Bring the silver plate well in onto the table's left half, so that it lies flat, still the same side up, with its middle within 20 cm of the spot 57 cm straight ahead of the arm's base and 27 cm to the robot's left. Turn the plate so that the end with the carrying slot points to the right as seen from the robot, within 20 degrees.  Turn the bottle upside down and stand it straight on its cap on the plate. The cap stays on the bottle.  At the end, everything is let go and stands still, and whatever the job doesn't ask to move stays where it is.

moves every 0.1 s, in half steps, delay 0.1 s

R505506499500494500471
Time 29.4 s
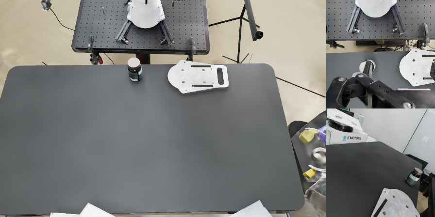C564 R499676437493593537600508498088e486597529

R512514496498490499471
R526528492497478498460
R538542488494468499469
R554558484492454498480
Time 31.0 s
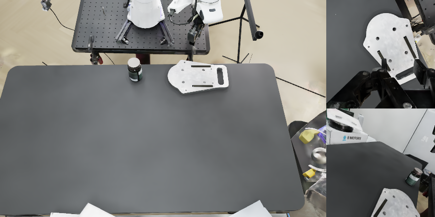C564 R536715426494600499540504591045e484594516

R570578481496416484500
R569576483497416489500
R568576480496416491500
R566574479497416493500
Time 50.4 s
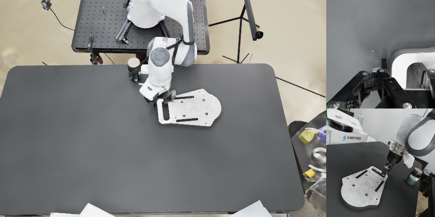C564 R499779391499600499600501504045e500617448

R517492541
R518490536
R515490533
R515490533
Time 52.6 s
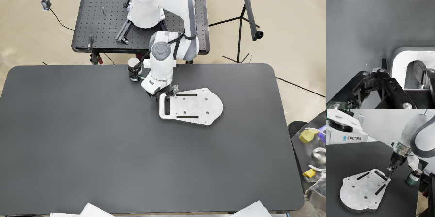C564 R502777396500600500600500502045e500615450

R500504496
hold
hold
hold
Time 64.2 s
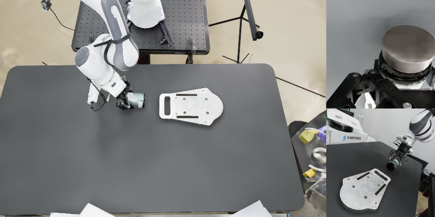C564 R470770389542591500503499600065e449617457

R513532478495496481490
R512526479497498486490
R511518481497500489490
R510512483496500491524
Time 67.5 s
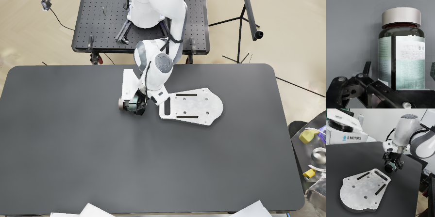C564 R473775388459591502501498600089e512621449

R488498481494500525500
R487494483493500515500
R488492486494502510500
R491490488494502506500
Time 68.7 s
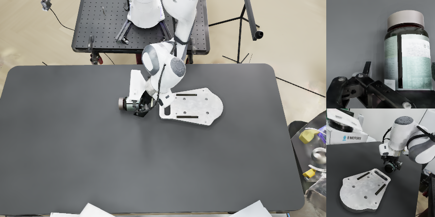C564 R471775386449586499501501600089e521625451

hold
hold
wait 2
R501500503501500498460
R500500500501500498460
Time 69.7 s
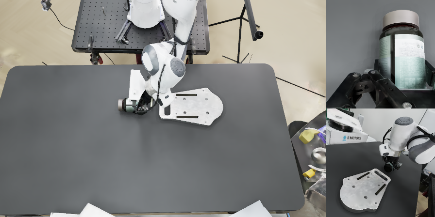C564 R471775386449586500501501600064e521625451

R501500498501500498460
R501500498501500498460
R503500499
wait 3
R504490500500498496490
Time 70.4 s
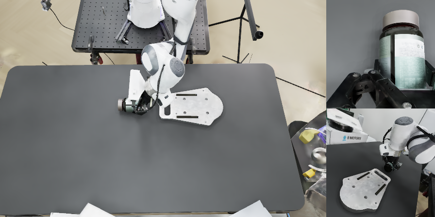C564 R471775386449586500501501600064e521625451

R505482499500496493490
R512462500500492484490
R518442501501490475490
R533424504501484463490
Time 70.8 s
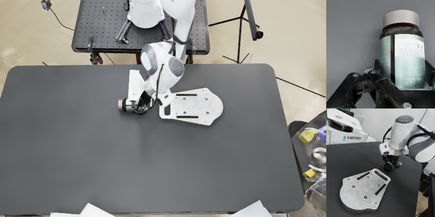C564 R472773385453588500499499600064e516621451

R546414505500482453490
R566416510502480447490
R582420512502478443490
R594430515504478444490
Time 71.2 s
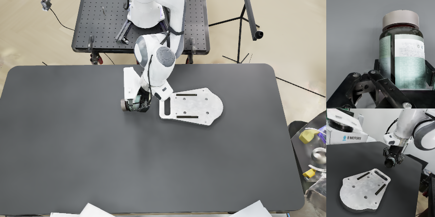C564 R479763384474597498489499599064e502611456

R597440517506478448490
R572460520506484464490
R574470521509484466490
R580478523510484464490
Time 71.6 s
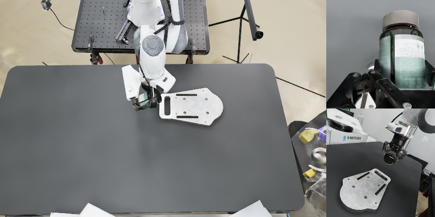C564 R491755384497600499479500598064e491605462

R572484520510488468490
R579484513510488468490
R585484510512486465490
R579486508512488468490
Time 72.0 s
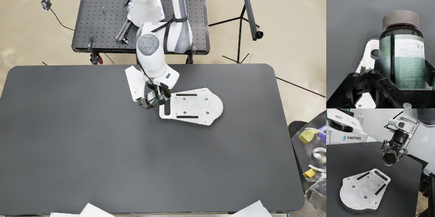C564 R503753386513599504471500596064e489604463

R586486505514486466490
R591486504513486463490
R582492503512488468490
R588498502515486464490
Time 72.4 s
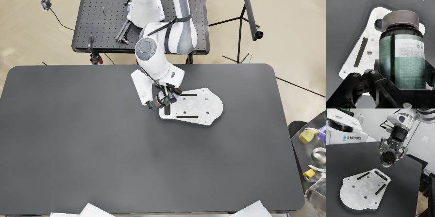C564 R515748387528595511463500593064e487604463

R593504500518484459490
R573510500515490467490
R575516496519488465490
R578520498521486461490
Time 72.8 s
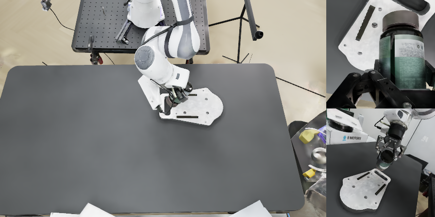C564 R525746388541589520456500590064e486606459

R587520499526484457490
R589524496528482454490
R578528496528484454490
R567530494530484455490
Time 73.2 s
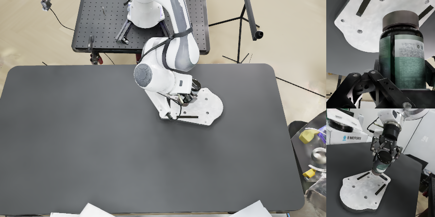C564 R535746389554577534446500584064e484612451

R551534493528486458490
R541536494528486461490
R532542494525488466490
R528546496525490471490
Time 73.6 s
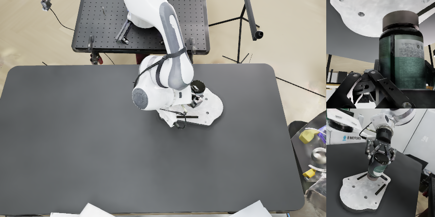C564 R539748389563561547439501580064e480622441

R523548497520492479490
R519548500517494484490
R516542505512496491490e487560464
R514540508510496495490e489548472
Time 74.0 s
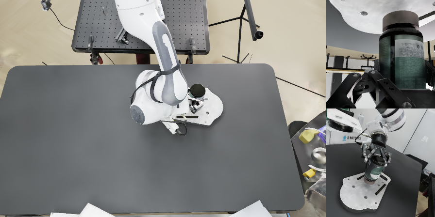C564 R541752387567553552438502578064e478630435

R511538509508498498490
R510536511507498500490
R510536511507498500490
R511536513506498501490
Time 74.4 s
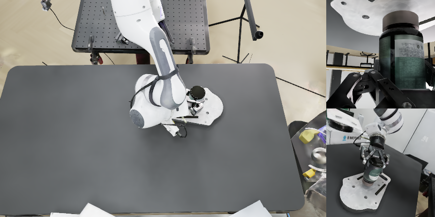C564 R541754387568551553437503578064e476633433

R511532513506498501490
R511530513506498501490e498524487
R511530513506498501490e498524487
R509528512506500501490
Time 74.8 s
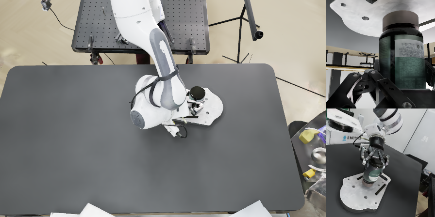C564 R541754387567551554436503577064e476634433

R510530511508502502490
R508528510507502504490
R509522505
R507512500
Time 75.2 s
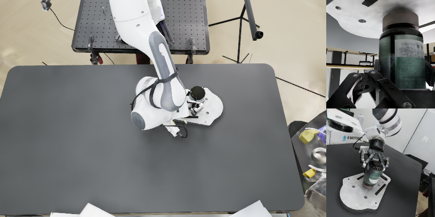C564 R542757389568549555437501577064e475636432

R504504498
hold
hold
hold
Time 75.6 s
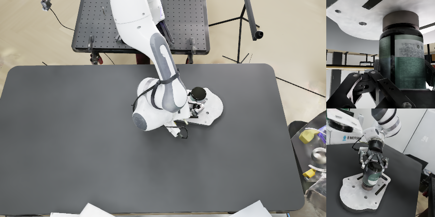C564 R543757389567550555437500578064e476637431

hold
R497502501
R497502501
R497502501
R497502501
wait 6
R497500501498500499525
R497500501498500499525
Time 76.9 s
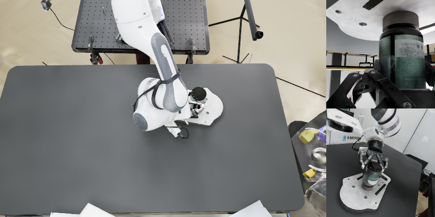C564 R542758388567550555437499577064e476637431

R497500501498500499525
R500498504499498497518
R505496508500498496508
R505494508
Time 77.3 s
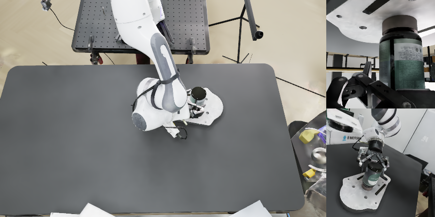C564 R541758388567551554437499578089e476637431

R506494506
R505494503
R505494503
R503494502
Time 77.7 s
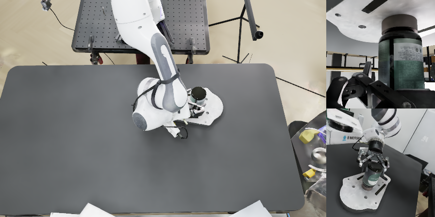C564 R542758389567551555437500577089e476637431

R502494501
R500496500
R491490495
R486484489
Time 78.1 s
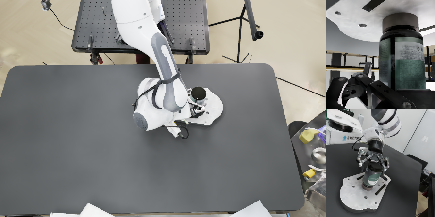C564 R542758389567550555436500577089e476637431

R469470474
R456456461
R442438449
R432424442
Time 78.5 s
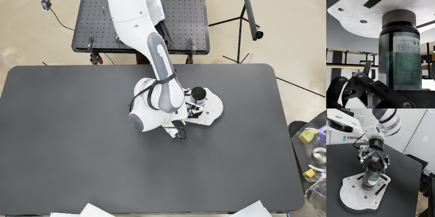C564 R538753385568549554437502578089e474636432

R429412443
R431404444503500507500
R444418454502500508500
R456436464504500509500
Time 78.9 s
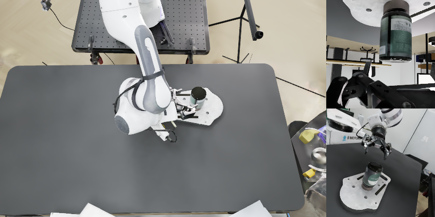C564 R529740378569548554437503578089e471633434

R473464479504500509500e489498503
R484486488505500508500e491504499
R492500493504500505500
R496502495504500505500
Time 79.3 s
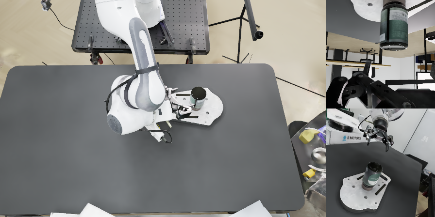C564 R526735376568550554437503577089e470631435

R496502495504500505500
R496504495504500505500
R497502493
R498502492
